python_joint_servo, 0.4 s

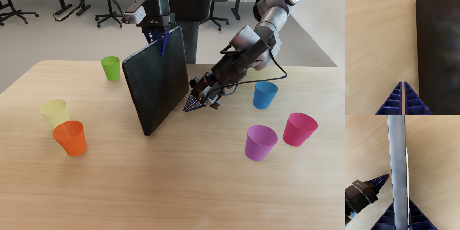R joints -71 -45 48 -108 -70 94 10, 392 -73 215, 24 10 -97, -45 -87 -20, 16. L joints -45 30 -39 -66 81 57 93, 427 19 30, 12 -65 -75, -38 -73 57, 6. Camera 979 -6 497, -74 -3 -67, -5 100 1
right.servo_j([-1.247, -0.793, 0.837, -1.890, -1.214, 1.641, 0.168])
right.gripper.move(0.016)
left.servo_j([-0.783, 0.530, -0.673, -1.147, 1.420, 1.003, 1.625])
left.gripper.move(0.006)

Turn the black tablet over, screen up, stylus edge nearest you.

right.servo_j([-1.488, -0.723, 0.967, -1.610, -1.348, 1.691, -0.215])
right.gripper.move(0.000)
left.servo_j([-0.703, 0.764, -0.674, -1.494, 1.355, 1.084, 1.485])
left.gripper.move(0.045)
